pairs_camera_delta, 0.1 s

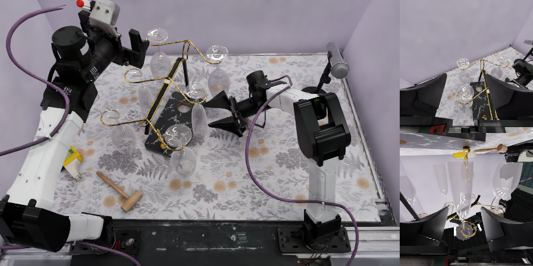R 34 -55 956, -91 35 23, 18 82 -55, 75. L -175 -241 750, 41 -76 49, 91 39 -16, 92. Camera 940, -2 -52 -85

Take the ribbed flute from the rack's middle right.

R: position x=-23 y=-4 z=-3 rotation rx=+1.2 ry=-0.6 rz=-2.6 grip=-1 | L: position x=+0 y=+0 z=+0 rotation rx=+0.1 ry=+0.0 rz=+0.0
